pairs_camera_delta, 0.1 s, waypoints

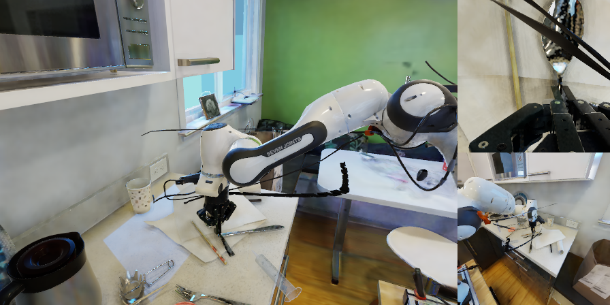R -37 248 833, 0 93 36, 88 -17 43, 7. Camera 556, 0 -93 -36

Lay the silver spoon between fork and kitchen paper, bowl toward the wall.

position x=+0 y=-28 z=-11 rotation rx=-0.1 ry=-0.1 rz=-0.1 grip=-7
